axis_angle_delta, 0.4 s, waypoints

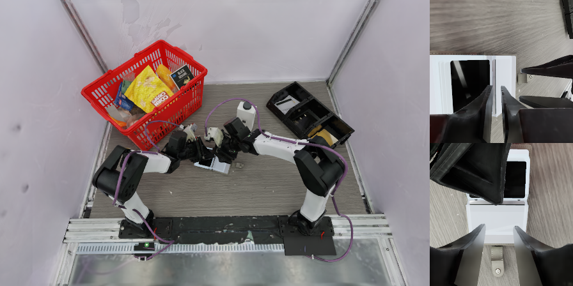R 285 5 58, 19 62 -76, 96 -28 1, 39. L 299 56 42, 49 -70 -53, -18 -67 72, 10. Camera -171 10 952, 50 2 -86, -1 -100 -3

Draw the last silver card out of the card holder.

right position: -0.3 -0.3 -2.8; rotation: -0.89 0.46 -0.06 0.7; gripper: 4.0
left position: 0.0 0.0 0.0; rotation: 0.78 0.62 0.06 0.1; gripper: 1.1
